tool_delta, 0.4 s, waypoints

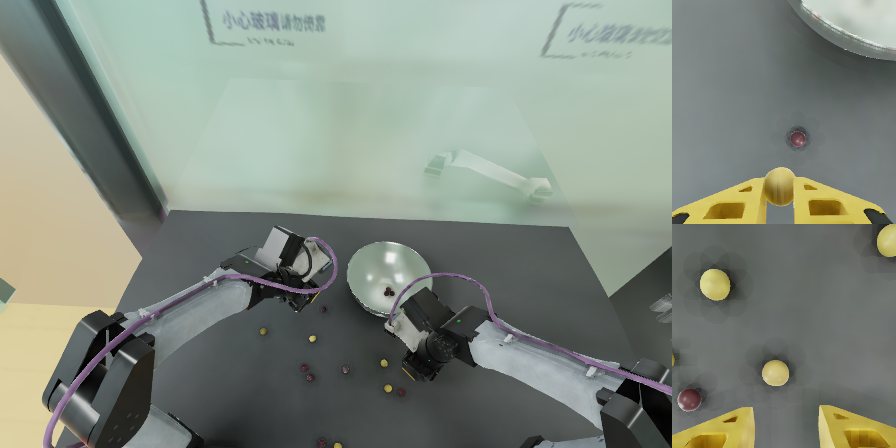R 187 772 272, -13 98 15, 69 -2 72, 23. L -49 702 412, 41 83 39, 69 0 -73, 7. Camera 826, 1 76 65, 100 -2 0

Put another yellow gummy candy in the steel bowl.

R504495521501505499501 L525511514504494491496
